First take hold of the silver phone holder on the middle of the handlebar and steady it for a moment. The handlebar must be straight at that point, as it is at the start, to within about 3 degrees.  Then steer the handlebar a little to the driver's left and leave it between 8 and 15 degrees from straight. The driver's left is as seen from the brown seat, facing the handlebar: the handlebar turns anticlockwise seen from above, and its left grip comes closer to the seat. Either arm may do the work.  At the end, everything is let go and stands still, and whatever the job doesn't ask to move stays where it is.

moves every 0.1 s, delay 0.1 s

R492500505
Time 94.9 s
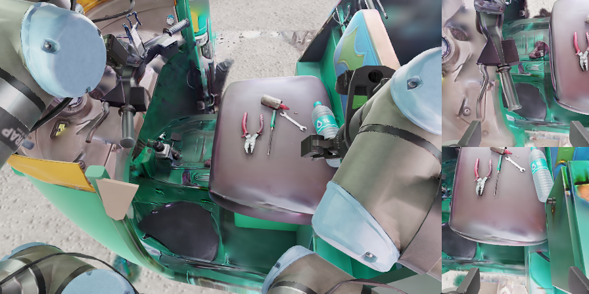C549 R550614337505587549600500490087 L437591374501589545600503492088

R483499510
R470499520
R464499526
R456499536500498501500
R453497542501497501500
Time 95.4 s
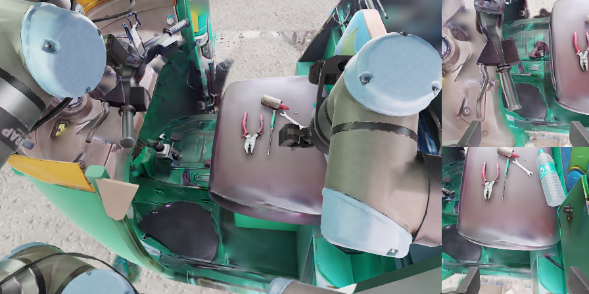C549 R539614344505587550600500491087 L437591374501589545600503492088

R452497548504490503500
R453497550506485504500
R456497552507480505500
R456497554507480505500
R458498555507480506500
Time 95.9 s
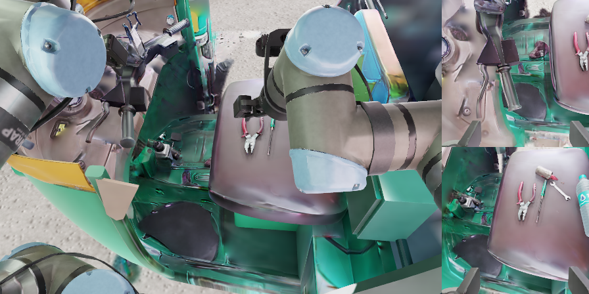C549 R518612365490583555599505510087 L437591374501589545600503492088

R458498555508480506500
R460499555507480506500
R461499556508480505500
R462500556507480506500
R462500557508480506500
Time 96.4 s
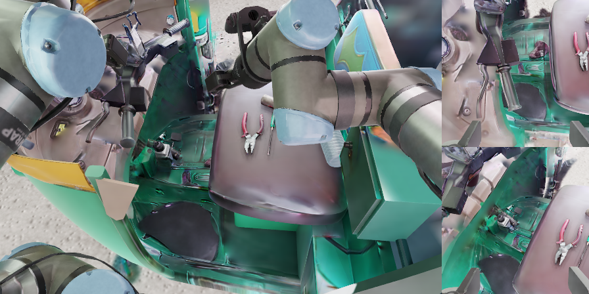C549 R500612390465574557591511541087 L437591374501589545600503492088

R462500557507480506500
R462501557508480505500
R462502556507480505500
R461503556508480505500
R460504554507480506500
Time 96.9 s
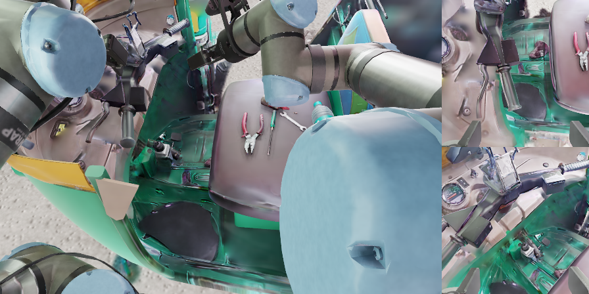C549 R483612415442564551572511568087 L437591374501589545600503492088

R460505554508479506500
R459506553507479506500
R458507552508480505500
R455510550507480506500
R454512548507480506500
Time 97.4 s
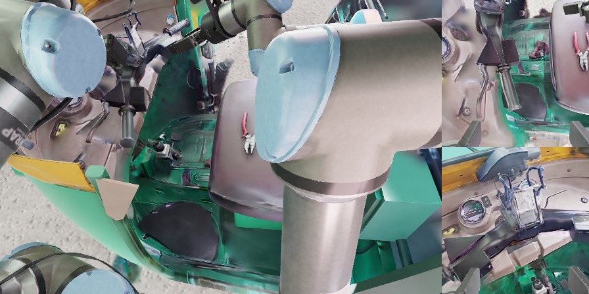C549 R464614439423552536546507588087 L437591374501589545600503492088

R455514542506481505500
R457514535506483504500
R461514525505487504500
R465514520504489503500
R473513512502494502500
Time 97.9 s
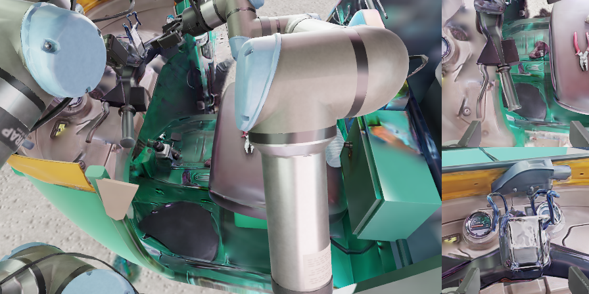C549 R445619455412543519522501598087 L437591374501589545600503492088

R478511508
R485508503
R489505503
R495503502
R497502501
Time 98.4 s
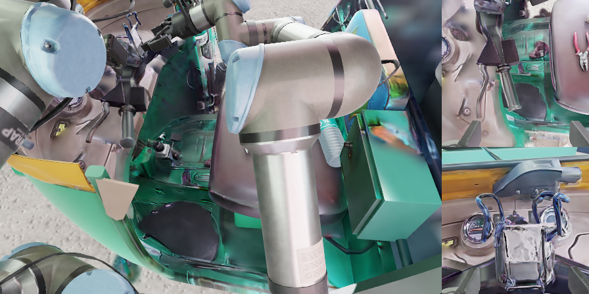C549 R437622458411542516518500598087 L437591374501589545600503492088

hold
hold
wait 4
R497502501500500500482
R494504502500500500482
R489506503500500500470
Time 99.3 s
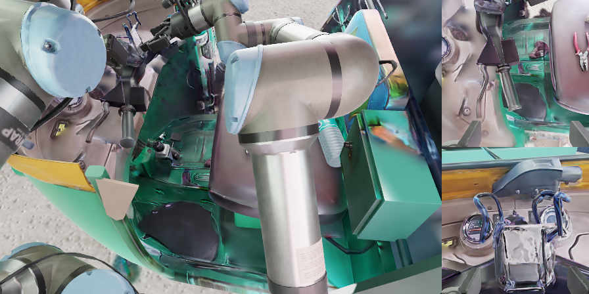C549 R436623459411542516518500598078 L437591374501589545600503492088

R487507503500500500486
R486507503500500500478
R487507502500500500490
R490505502500500500491
R492505502
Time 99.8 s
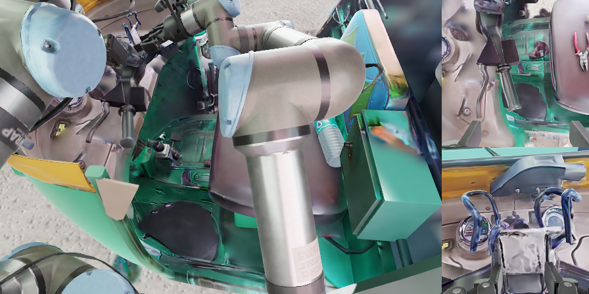C549 R431626460411542516518500598046 L437591374501589545600503492088

R496502501
R498501500
hold
hold
R500500500500500500495
R500500500500500500495
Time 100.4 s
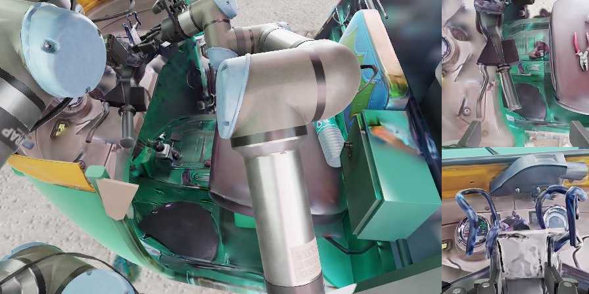C549 R429627460411542516518500598046 L437591374501589545600503492088

R500500500500500500495
hold
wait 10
R500500500500500500495
R500500500500500500495
R500500500500500500495
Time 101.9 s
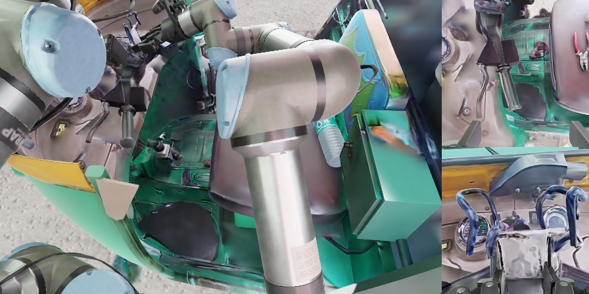C549 R429627460411542516518500598041 L437591374501589545600503492088

hold
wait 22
R500500500500500500521 L503508504498498500493
R500500500500500500521 L506516508497497499493
R500500500500500500533 L507530515494494499482
R501499500500500500520 L506538519493493499488
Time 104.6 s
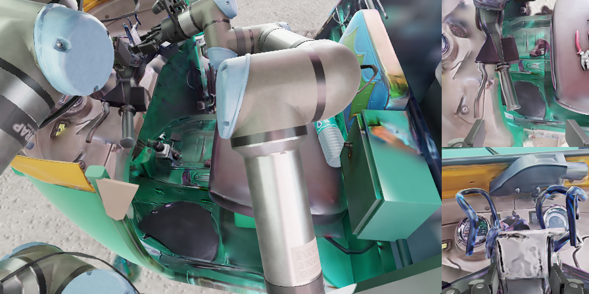C549 R429627460411542516518500598058 L438595376500591542600503494081

R505497499500500500524 L499549523490491499478
R509495498500500500513 L493555525489490498488
R518491496500500500512 L486559524488489498489
R523488495 L484560522488489498500
R531484494 L484561518488489498500
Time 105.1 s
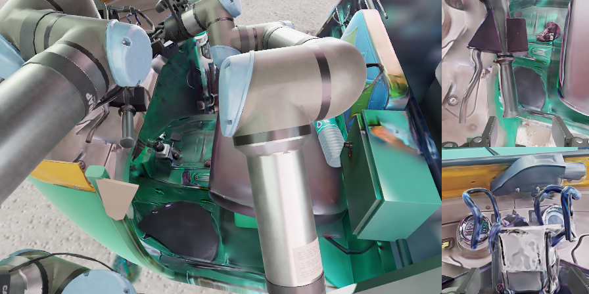C549 R433626459411542516518500598087 L436617386498596528600500508058

R534481493 L486562516489489498500
R538480493 L490557512492492499500
R538480492 L492552511495496500500
R534482494 L495543508
R530484494 L496537507
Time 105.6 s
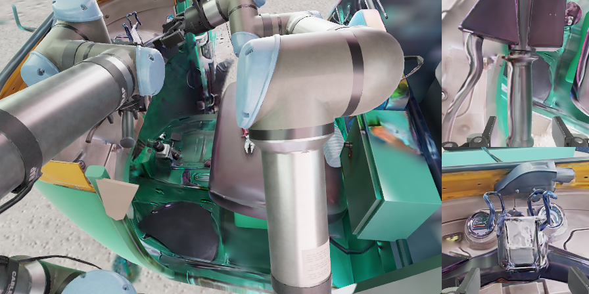C549 R448618457411542516518500598087 L431642392497599515598500520058

R523488496 L498528504
R519490496 L498522503
R512493497 L499515501
R508494498 L500510501
R504497499 L500505500500500499466
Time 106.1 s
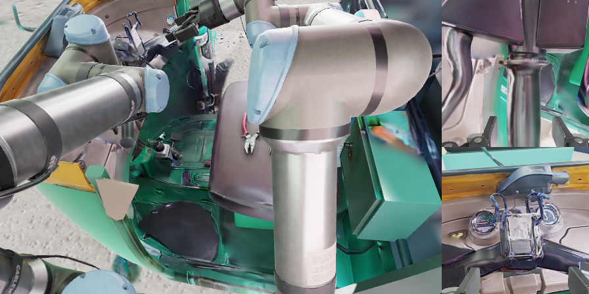C549 R457614455411542516518500598087 L430653394497599514598500520058

R502498499 L500502500500500499466
L500501500500500500467
L500501500500500500481
L500501500500500500490
L500501500500500500490
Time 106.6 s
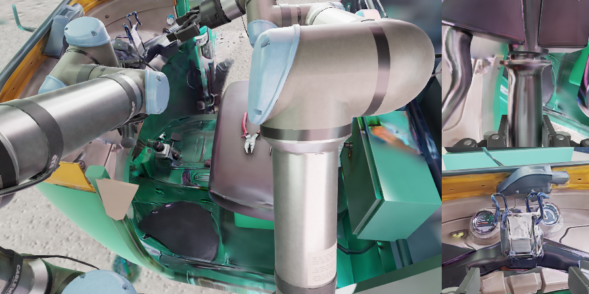C549 R458613455411542516518500598087 L430654394497599514598500520034

L500500500500500500490
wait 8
L502501501500499500490
L504502501501498500490
L509504502502496500490
L511505503502495500490
L515506504502494500490
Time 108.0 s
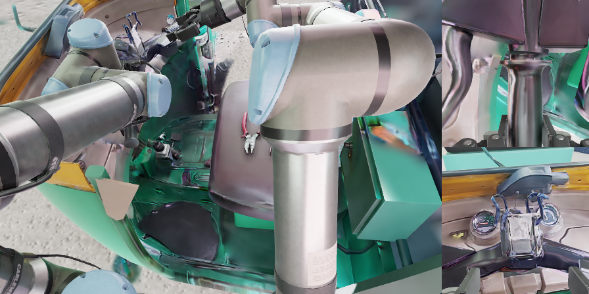C549 R458613455411542516518500598087 L432654395497599516597499523034

L516507505503493500490
L518507506504493500490
L517507506503493499490
L515506505502494499490
L513505505502494499490
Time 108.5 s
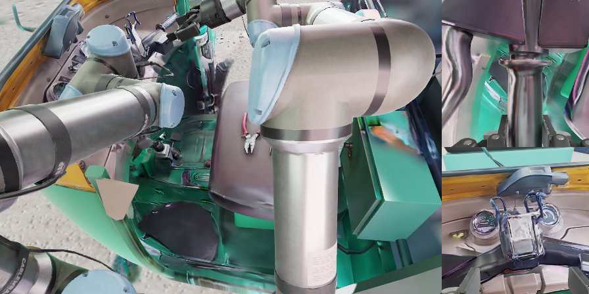C549 R458613455411542516518500598087 L439657397496598519594497533034

L510504504502496500490
L507503503501497500490
L504502501
L502501501
hold
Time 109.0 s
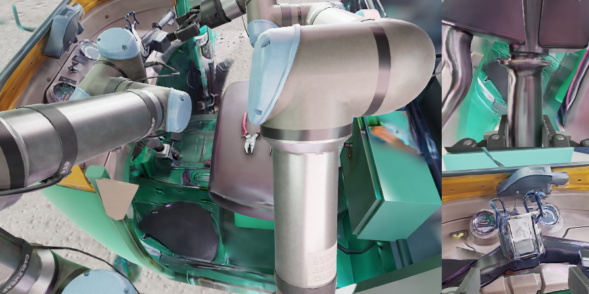C549 R458613455411542516518500598087 L443659398495598521592496538034

hold
hold
L500500500500500500524
L500500500500500500524
L500499500500500500524
L500498500500500500515
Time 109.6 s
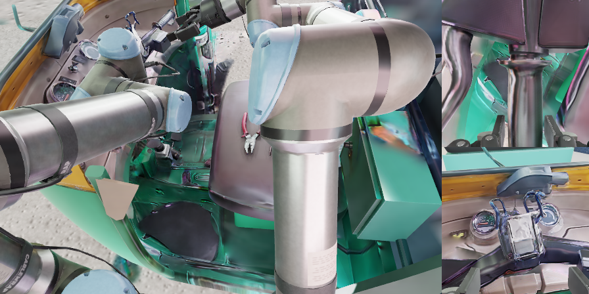C549 R458613455411542516518500598087 L443659398495598521592496538050

L500493498
L501487497
L502475495
L502467494
L502457492501500500506
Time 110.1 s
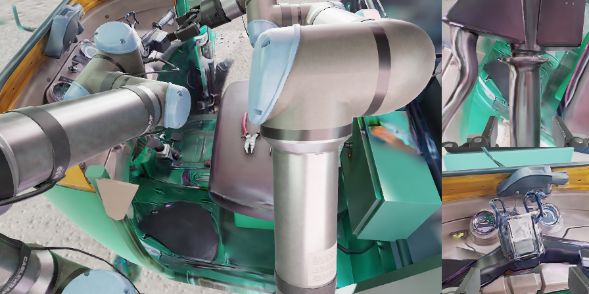C549 R458613455411542516518500598087 L443653397495598521592497538058

L502455491501500500506
L503456491501500500518
L502460492500500500513
L502469494500500500524
L501476496500500500513
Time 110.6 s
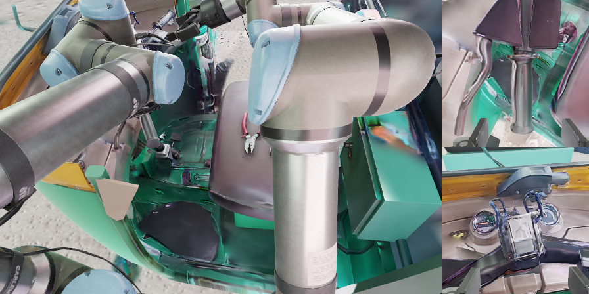C549 R458613455411542516518500598087 L444635393495598521592496538076

L501486497500500500511
L501490498
L501495499
L500497500
hold
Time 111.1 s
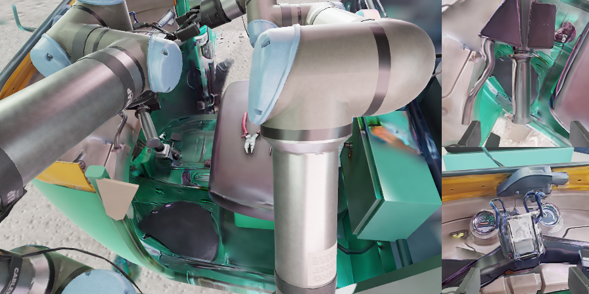C549 R458613455411542516518500598087 L444630392495598521592497538088

hold
hold
hold
hold
hold
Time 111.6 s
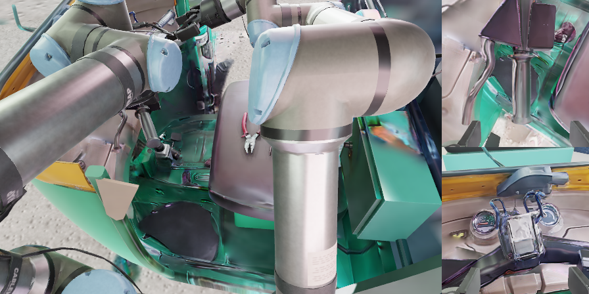C549 R458613455411542516518500598087 L444630392495598521592497538088

hold
hold
hold
hold
hold
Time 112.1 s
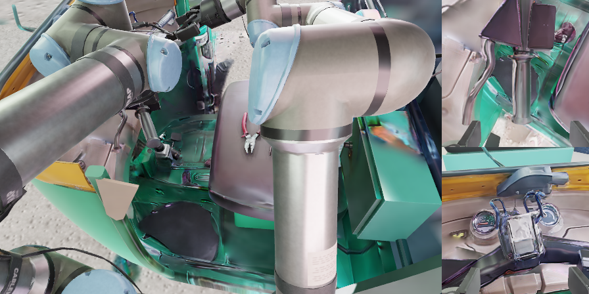C549 R458613455411542516518500598087 L444629392495598521592497538088

hold
hold
hold
hold
hold
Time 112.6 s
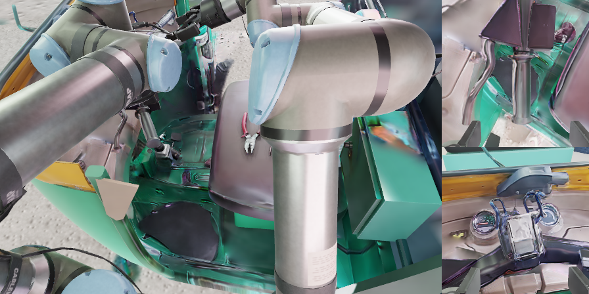C549 R458613455411542516518500598087 L444629392495598521592497538088

done
